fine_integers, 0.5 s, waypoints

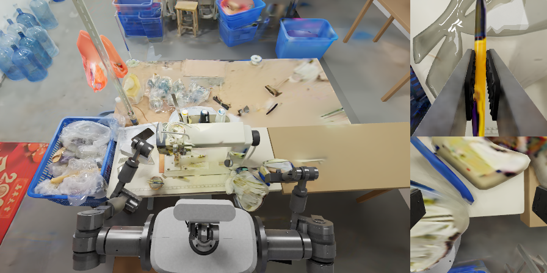R 392 -422 80, 25 2 -97, 2 -100 -2, 94. L 504 438 86, 14 26 -96, -26 -92 -29, 8. Camera -85 3 1316, 54 0 -84, 2 -100 1
39245,-42202,7976,-30994,-295,-3899,9372,50433,43804,8592,-28267,4078,-1408,826

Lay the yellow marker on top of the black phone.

39231,-42195,7964,-31000,-287,-3874,9372,67810,45419,5826,-30127,7348,-4365,0
